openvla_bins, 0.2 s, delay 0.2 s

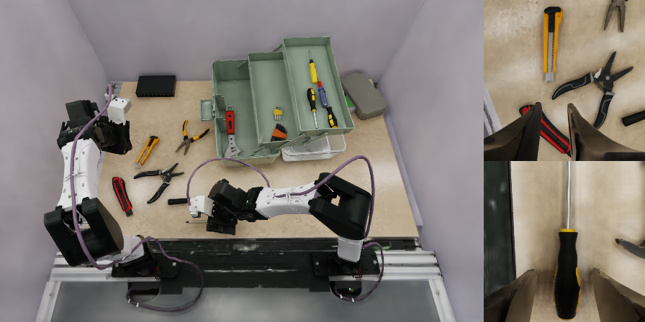R -74 200 975, -60 38 71, -1 -88 47, 55. L -368 -53 928, 16 -16 97, 97 23 -12, 28. Camera 972, 0 -48 -88

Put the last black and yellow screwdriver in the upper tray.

127 128 128 128 127 128 0 128 128 128 128 128 128 77
